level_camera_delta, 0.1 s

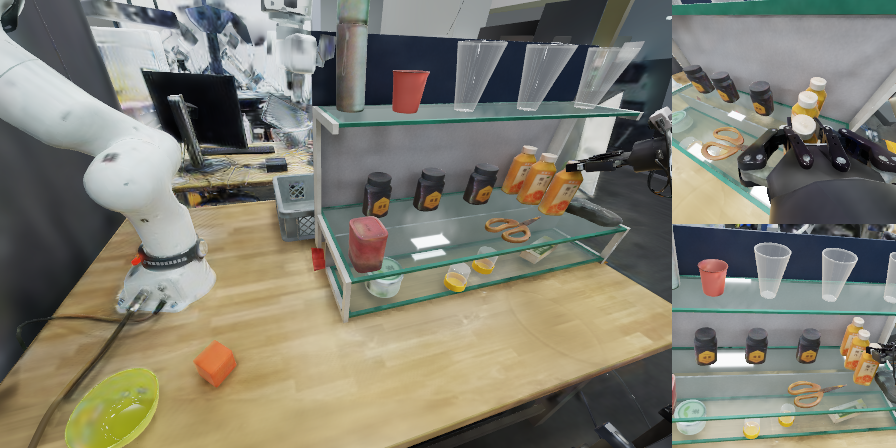R 680 250 708, -57 46 68, 77 0 64, 41. Camera 537, 1 55 84, 100 -3 0

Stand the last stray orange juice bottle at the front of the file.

R499502500499499500460
